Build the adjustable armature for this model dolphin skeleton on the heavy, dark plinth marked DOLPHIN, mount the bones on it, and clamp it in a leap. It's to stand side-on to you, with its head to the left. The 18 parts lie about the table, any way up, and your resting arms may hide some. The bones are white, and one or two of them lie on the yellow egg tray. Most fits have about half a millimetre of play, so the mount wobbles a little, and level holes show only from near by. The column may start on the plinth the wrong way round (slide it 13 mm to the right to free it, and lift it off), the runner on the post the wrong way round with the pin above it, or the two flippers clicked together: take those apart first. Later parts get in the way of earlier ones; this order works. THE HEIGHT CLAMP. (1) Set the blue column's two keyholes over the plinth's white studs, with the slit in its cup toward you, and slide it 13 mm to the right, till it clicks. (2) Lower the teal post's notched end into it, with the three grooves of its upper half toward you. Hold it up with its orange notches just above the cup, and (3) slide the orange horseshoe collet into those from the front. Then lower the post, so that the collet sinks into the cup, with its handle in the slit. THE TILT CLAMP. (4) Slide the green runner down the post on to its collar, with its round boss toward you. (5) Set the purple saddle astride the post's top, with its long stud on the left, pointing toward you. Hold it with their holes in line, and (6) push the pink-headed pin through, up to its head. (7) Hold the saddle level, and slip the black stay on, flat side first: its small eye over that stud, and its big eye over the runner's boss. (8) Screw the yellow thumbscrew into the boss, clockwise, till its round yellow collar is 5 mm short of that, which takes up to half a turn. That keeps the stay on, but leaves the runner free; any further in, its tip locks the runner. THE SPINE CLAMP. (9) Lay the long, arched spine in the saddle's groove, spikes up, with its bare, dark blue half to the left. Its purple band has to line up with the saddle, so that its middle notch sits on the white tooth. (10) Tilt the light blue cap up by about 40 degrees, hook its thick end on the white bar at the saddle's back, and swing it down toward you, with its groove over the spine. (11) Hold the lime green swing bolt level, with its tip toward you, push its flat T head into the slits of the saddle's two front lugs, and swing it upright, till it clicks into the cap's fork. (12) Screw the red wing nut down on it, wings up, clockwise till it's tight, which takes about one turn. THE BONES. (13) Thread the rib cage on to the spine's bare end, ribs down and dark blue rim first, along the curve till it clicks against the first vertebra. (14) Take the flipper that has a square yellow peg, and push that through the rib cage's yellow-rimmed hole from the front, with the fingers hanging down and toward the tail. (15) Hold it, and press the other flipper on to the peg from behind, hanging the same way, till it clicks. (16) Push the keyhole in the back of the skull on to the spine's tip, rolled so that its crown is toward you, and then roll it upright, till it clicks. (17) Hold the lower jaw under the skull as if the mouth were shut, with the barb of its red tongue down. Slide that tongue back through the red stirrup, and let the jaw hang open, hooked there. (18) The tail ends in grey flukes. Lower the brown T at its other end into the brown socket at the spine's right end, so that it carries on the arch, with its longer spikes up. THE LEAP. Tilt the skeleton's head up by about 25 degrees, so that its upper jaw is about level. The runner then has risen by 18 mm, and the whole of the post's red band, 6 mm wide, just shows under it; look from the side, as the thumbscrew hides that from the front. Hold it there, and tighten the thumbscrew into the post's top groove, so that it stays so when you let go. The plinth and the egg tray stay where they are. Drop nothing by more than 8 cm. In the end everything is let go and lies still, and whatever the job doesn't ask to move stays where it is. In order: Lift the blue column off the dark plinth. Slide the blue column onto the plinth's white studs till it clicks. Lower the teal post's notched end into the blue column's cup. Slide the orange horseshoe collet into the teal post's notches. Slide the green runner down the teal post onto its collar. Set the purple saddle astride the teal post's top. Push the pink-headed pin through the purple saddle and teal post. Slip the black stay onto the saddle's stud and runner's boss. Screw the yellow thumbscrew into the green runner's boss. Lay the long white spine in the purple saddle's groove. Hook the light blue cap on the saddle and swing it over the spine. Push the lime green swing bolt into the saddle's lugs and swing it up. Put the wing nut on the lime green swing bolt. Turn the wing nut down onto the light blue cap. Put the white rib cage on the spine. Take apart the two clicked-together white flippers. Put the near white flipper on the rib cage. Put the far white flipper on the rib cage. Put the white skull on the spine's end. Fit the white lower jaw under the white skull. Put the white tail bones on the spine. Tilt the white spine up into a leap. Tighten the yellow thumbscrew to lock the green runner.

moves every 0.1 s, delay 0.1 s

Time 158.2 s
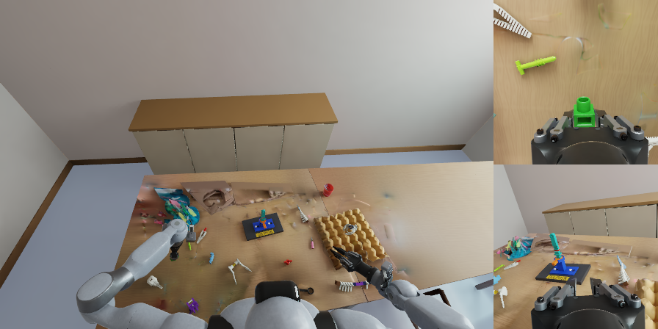C549 R590772352439533572579520558023e646677244 L399813362474597499509501400030e378708289

L535485516501513499490
L521490510500508499490
L521490510500507500490
L527488513501510500490
L535486516501512500490
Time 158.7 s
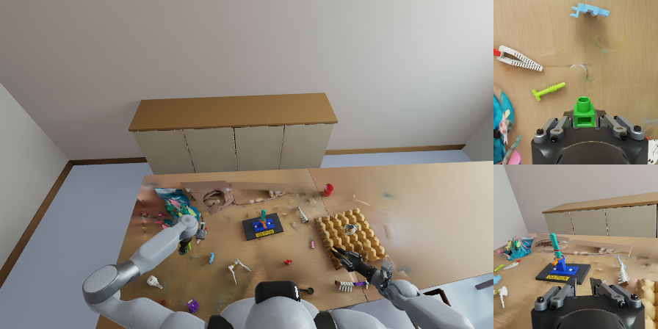C549 R590772352439533572579520558023e646677244 L414807368475597504491502400030e381707296

L522490510500508500490e507487516
L521489510500508500490e507484516
L524487512500510501490
L533485515501512500490
L521490510501507500490
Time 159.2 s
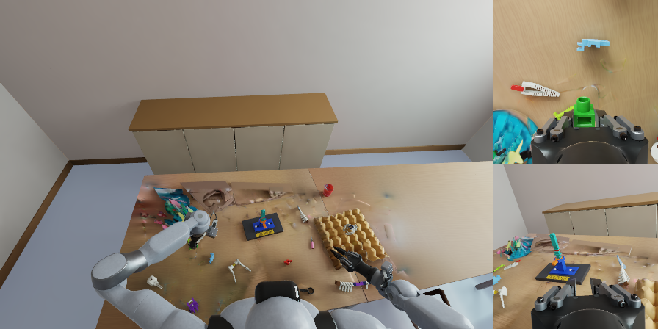C549 R590772352439533572579520558023e646677244 L427802373476597507476501403030e385703305

L520489510500507500490
L526487512500510500490e513482520
L533484516501512500490e516477523
L518488511501507501490
L519490510501507500490
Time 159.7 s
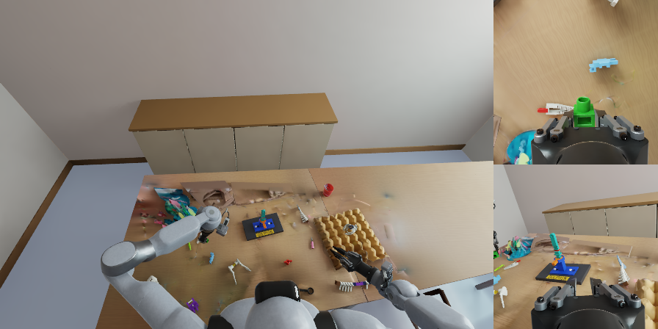C549 R590772352439533572579520558023e646677244 L442797378478597511461502408030e392697314

L524488512500510500490
L532484516500512500490e520478522
L520488512501507500490e516476515
L516488512501507501490
L522488512500509501490
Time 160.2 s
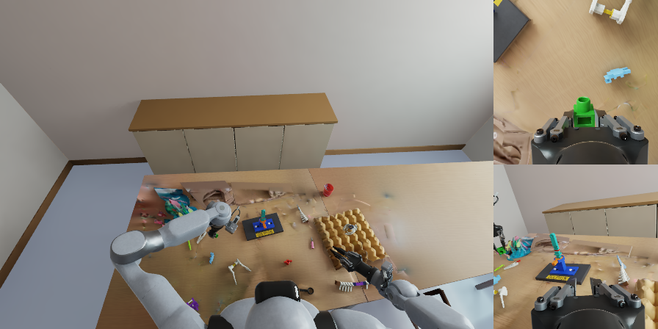C549 R590772352439533572579520558023e646677244 L453792382481597514448502415030e398692321

L531484516501511501490
L519488511501507500490e517479512
L519489511501507500490e518476510
L521486514501509502490
L530484516501511501490
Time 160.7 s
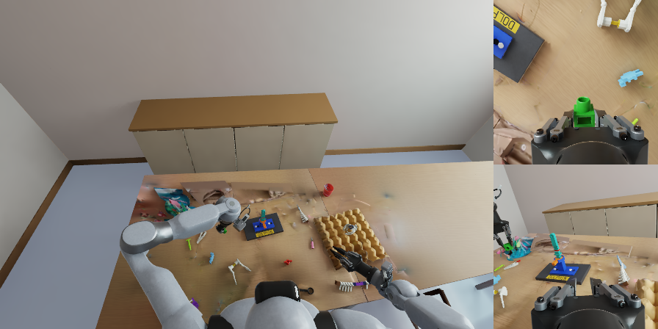C549 R590772352439533572579520558023e646677244 L468787388483597517433502426030e407684328

L518488512501506500490
L518488512501506500490e518481507
L524487513500509500490e524477509
L529483517501511501490
L516488512501506501490
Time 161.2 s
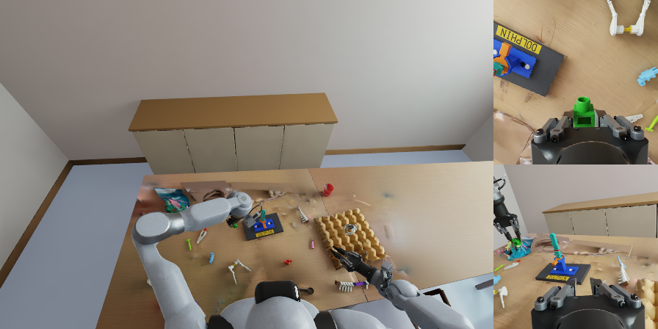C549 R590772352439533572579520558023e646677244 L480782392487597519423502436030e417679333

L518488512501507501490
L524486514501509501490e522484506
L531483517501511500490e527482507
L516487513501506500490
L516488513501506500490
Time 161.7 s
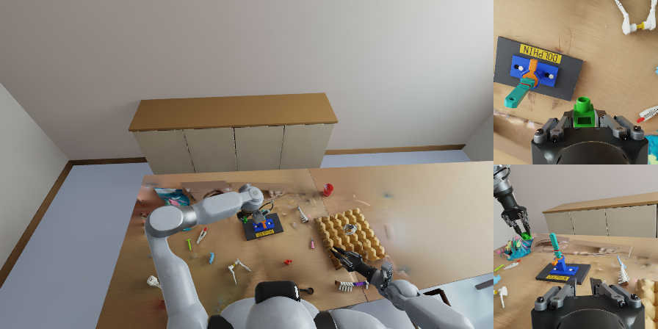C549 R590772352439533572579520558023e646677244 L494777397490597521414502450030e428674337

L524486514501509501490
L532483516502511500490e526488506
L518488512501506500490e518488502
L516488513501506501490
L519488514501508501490
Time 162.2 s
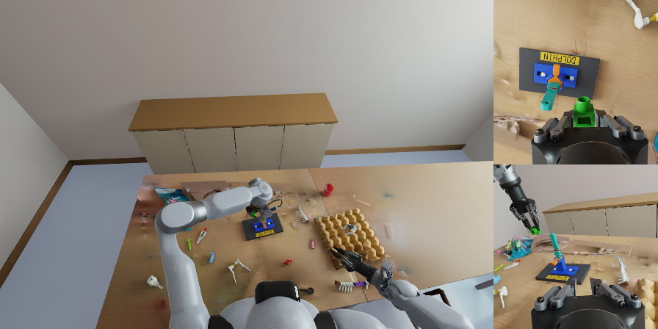C549 R590772352439533572579520558023e646677244 L506773401493597522407502462030e436672339

L522486513501508500490
L517488512501506500490
L511491509501503500490
L508498507501502500490
L506503506501502500490
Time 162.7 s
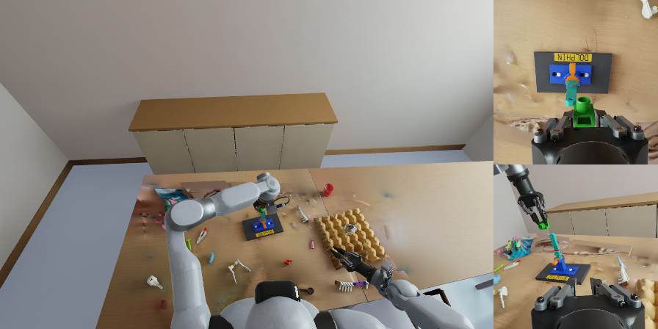C549 R590772352439533572579520558023e646677244 L515769405496597523404503473030e443671341

L505504505501502501490
L503503505501502501490
L502502504
L501502504500501500490
L502502504
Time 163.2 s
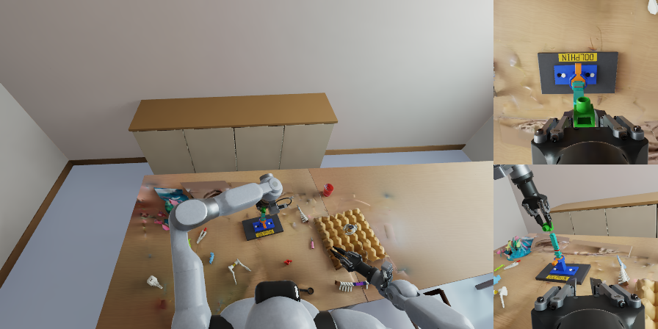C549 R590772352439533572579520558023e646677244 L518772406497597524403503476030e445673342

L502502505501501501490
L501501504
L499499503
L497498503
L498498503
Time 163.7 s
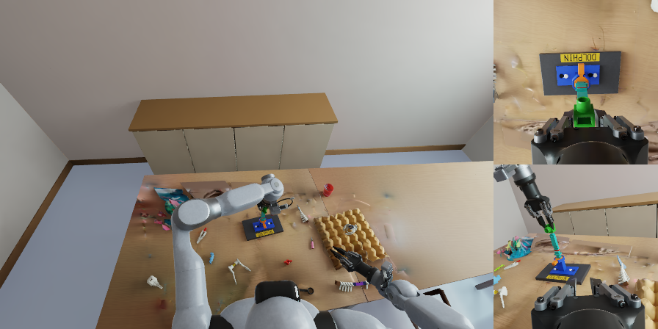C549 R590772352439533572579520558023e646677244 L520773406497597524403502478030e447674343

L498498503
L499497502
L499498501
hold
hold
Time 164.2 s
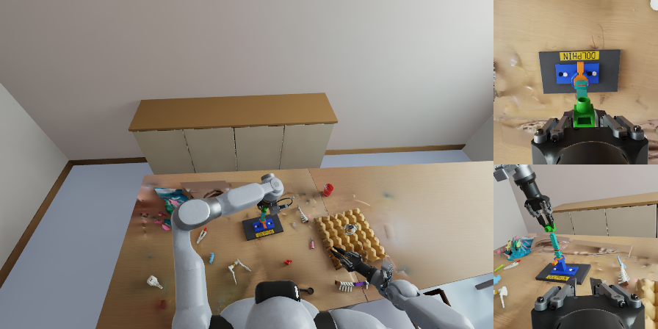C549 R590772352439533572579520558023e646677244 L519773407496597524403502478030e447673342

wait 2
L501502499500501500490
L501504498
L501506497501502500490
L501505498
L499503498
hold
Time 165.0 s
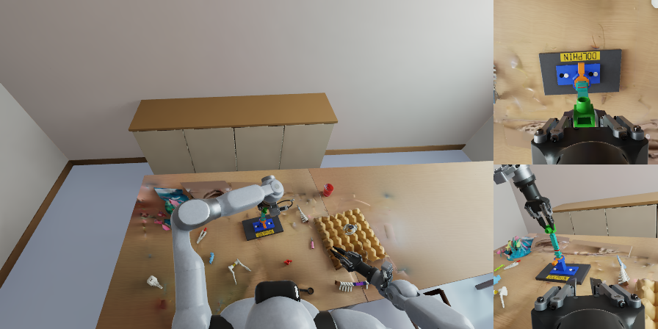C549 R590772352439533572579520558023e646677244 L520774406497597525402502480030e447673342

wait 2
L499504500
L500506500
L500506499
L500506499
L501506499
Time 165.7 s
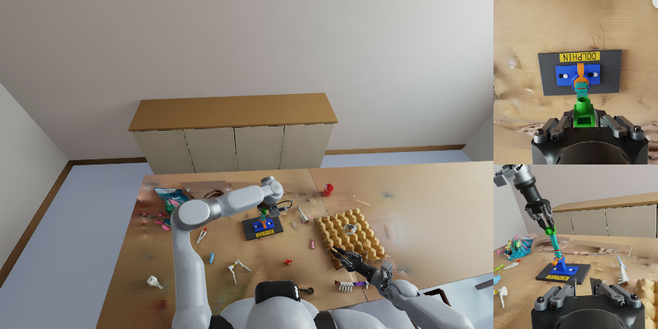C549 R590772352439533572579520558023e646677244 L519776406497597525402503480030e446674343

L500506499e497510503
L501506499e497511503
L501507498
L501505499
L501502499
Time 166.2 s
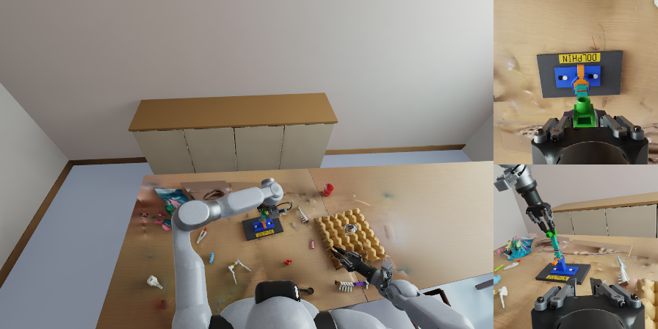C549 R590772352439533572579520558023e646677244 L520778406497597525402502480030e446677344

hold
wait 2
L500509500
L500516499
L500521498
L501520499
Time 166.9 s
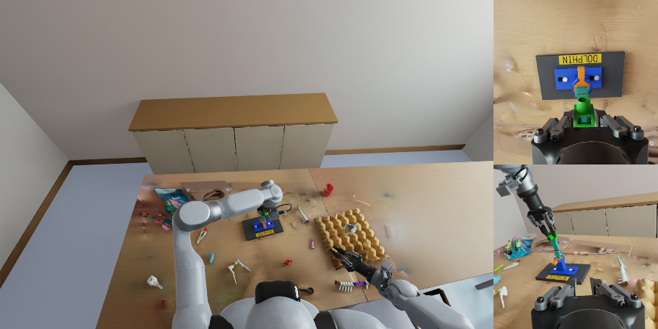C549 R590772352439533572579520558023e646677244 L520782406497597525402503480030e446680344

L500519500e498520504
L499516500e496520504
L501513499
L500506500
L500505501
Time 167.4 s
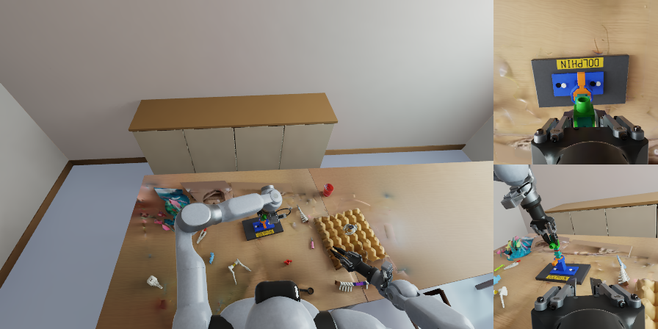C549 R590772352439533572579520558023e646677244 L520790406497597525402502480030e446687346

L500506500
L500508500e498512501
L500507500e498513501
L501507500
L500506501
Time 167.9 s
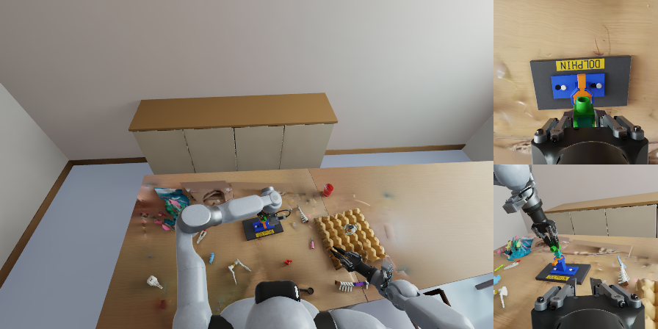C549 R590772352439533572579520558023e646677244 L520793406497597525402502480030e445690346

L500504500
hold
hold
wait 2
L500503500
L500505500
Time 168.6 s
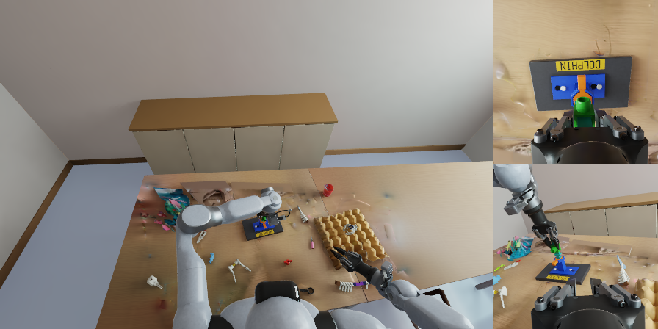C549 R590772352439533572579520558023e646677244 L520795406497597525402502480030e445691346

L500505500
L501505501
L501506501
L500505501e498510501
L500502500e497509500
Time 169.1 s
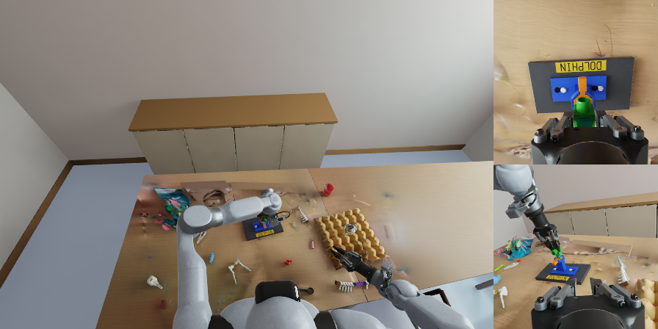C549 R590772352439533572579520558023e646677244 L520797406497597525402502480030e446692346

hold
L500500500
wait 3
L500500500500500500514
L500500500500500500510
L500500500500500500508
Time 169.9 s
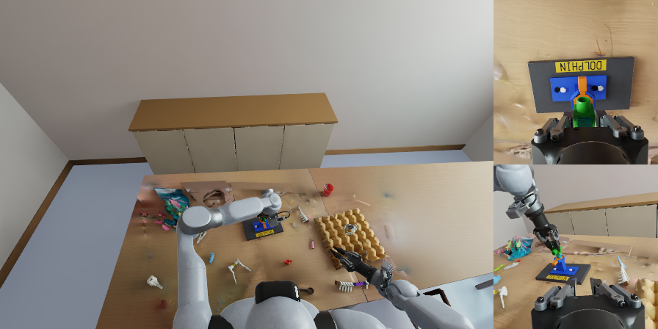C549 R590772352439533572579520558023e646677244 L520797406497597525402502480035e445694346

hold
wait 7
L501489497
L502478494
L502472493501501500507
L499474492501501500507
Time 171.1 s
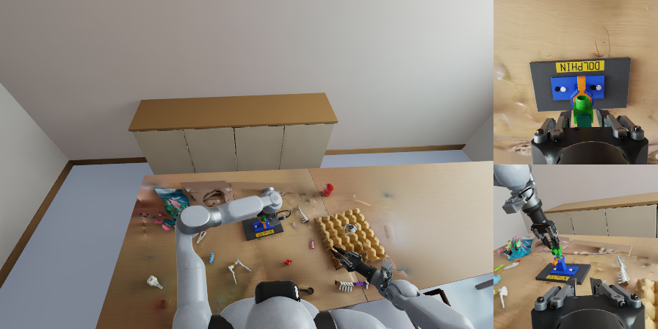C549 R590772352439533572579520558023e646677244 L520792405497597525402502480040e443692346

L485489490502505499505
L473501490503509499500
L467509487502509500500
L471509483502509500500
L470509481502510500500
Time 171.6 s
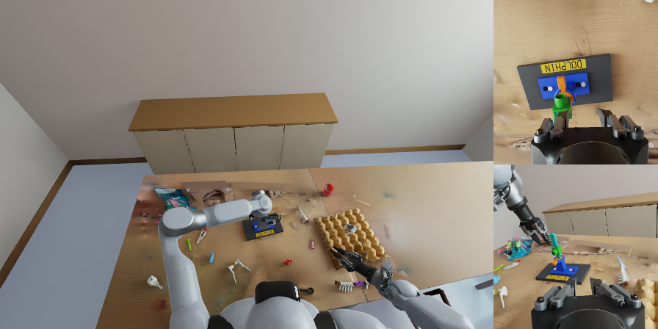C549 R590772352439533572579520558023e646677244 L510789401501595530401504490045e430688341

L469509480502510499500e458507480
L470509477502509499500e458509477
L473510473502509499500
L475510471502509499500
L485507481500505500500
